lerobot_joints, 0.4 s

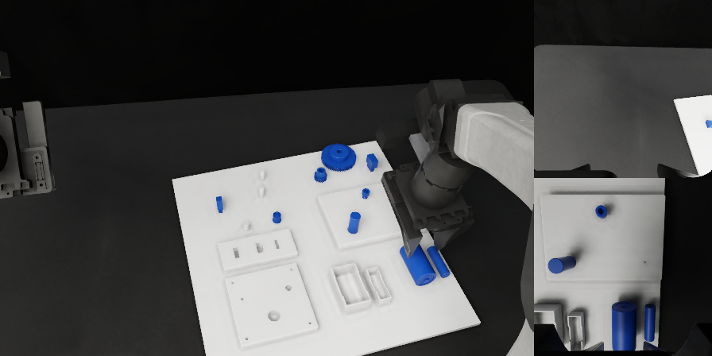R joints -4 93 67 -52 -2 -12, 287 -273 69, 21 3 -98, 13 -99 0, 43. L joints 1 73 72 -40 1 -1, 342 251 218, 74 -1 -67, 1 -100 2, 74. Camera -126 4 706, 67 -8 -74, -13 -99 0
{"right_j1.pos": -4.4, "right_j2.pos": 93.0, "right_j3.pos": 66.6, "right_j4.pos": -51.8, "right_j5.pos": -2.4, "right_j6.pos": -11.7, "right_grip.pos": 58, "left_j1.pos": 0.7, "left_j2.pos": 73.1, "left_j3.pos": 71.6, "left_j4.pos": -40.3, "left_j5.pos": 0.9, "left_j6.pos": -0.5, "left_grip.pos": 100}

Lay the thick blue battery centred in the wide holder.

{"right_j1.pos": -4.4, "right_j2.pos": 93.7, "right_j3.pos": 64.3, "right_j4.pos": -49.0, "right_j5.pos": -2.4, "right_j6.pos": -11.7, "right_grip.pos": 58, "left_j1.pos": 0.7, "left_j2.pos": 73.1, "left_j3.pos": 71.6, "left_j4.pos": -40.3, "left_j5.pos": 0.9, "left_j6.pos": -0.5, "left_grip.pos": 100}
